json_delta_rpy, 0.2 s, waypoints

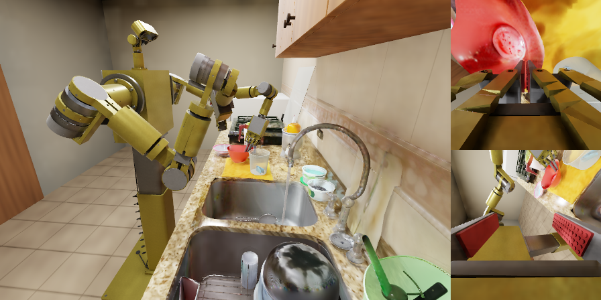R 352 -137 600, -24 89 -39, 30 -32 -90, 82. L 484 205 328, -35 -17 -92, 83 -51 -22, 2. Camera 475 -983 763, -9 93 -34, 100 10 0

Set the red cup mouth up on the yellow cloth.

{"right": {"position": {"x": -0.2, "y": 0.0, "z": 0.1}, "grip": 1.00}, "left": {"position": {"x": 0.2, "y": -0.2, "z": -4.8}, "rotation": {"roll": 0.3, "pitch": -0.1, "yaw": 0.3}, "grip": 0.00}}
